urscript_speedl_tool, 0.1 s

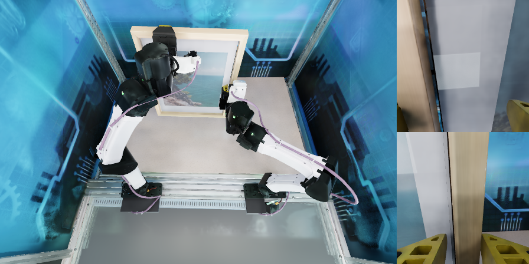R 117 541 498, 3 -2 100, 100 4 -3, 27. L -101 355 506, 2 3 100, -6 100 -3, 79. Camera 955, -2 87 49, 100 2 0

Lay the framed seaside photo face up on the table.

speedl(in_tool([-0.004, -0.004, 0.001, 0.02, -0.01, -0.01]), a=5) # right
rq_move(255) # right
speedl(in_tool([-0.015, -0.004, -0.131, 0.11, -0.10, -0.13]), a=5) # left
rq_move(37) # left
